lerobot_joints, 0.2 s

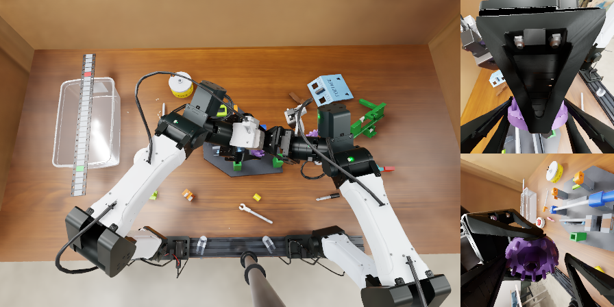R joints 10 66 57 -39 -52 37, 252 -62 261, 24 86 -46, 6 -49 -87, 84. L joints -30 89 78 -43 48 59, 257 -51 263, -5 -85 -53, -96 18 -20, 72. Camera 29 18 894, 30 0 -95, -1 -100 -1
{"right_j1.pos": 10.3, "right_j2.pos": 66.4, "right_j3.pos": 57.1, "right_j4.pos": -38.6, "right_j5.pos": -51.8, "right_j6.pos": 37.3, "right_grip.pos": 86, "left_j1.pos": -30.0, "left_j2.pos": 88.5, "left_j3.pos": 78.3, "left_j4.pos": -42.8, "left_j5.pos": 47.8, "left_j6.pos": 59.3, "left_grip.pos": 73}

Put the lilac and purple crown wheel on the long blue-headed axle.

{"right_j1.pos": 5.3, "right_j2.pos": 65.6, "right_j3.pos": 60.7, "right_j4.pos": -47.5, "right_j5.pos": -55.9, "right_j6.pos": 28.4, "right_grip.pos": 86, "left_j1.pos": -30.0, "left_j2.pos": 88.0, "left_j3.pos": 78.1, "left_j4.pos": -42.3, "left_j5.pos": 47.7, "left_j6.pos": 59.0, "left_grip.pos": 32}
